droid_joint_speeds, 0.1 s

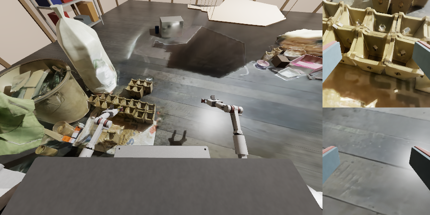R joints 111 -78 -86 -78 15 51 -7, 712 -403 295, 75 0 -66, -1 -100 -1, 78. L joints -80 -87 102 -103 13 45 -19, 646 405 252, 75 1 -66, 2 -100 1, 78. Torso joints 109. Base. Camera 117 0 1046, 56 1 -83, 1 -100 0

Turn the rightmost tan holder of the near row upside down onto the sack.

[0.00, 0.00, 0.00, 0.00, 0.00, 0.00, 0.00, 0.00, -0.01, 0.04, 0.06, 0.00, -0.03, 0.07, 0.07, 0.00, 0.000, 0.000, 0.000, 0.00]
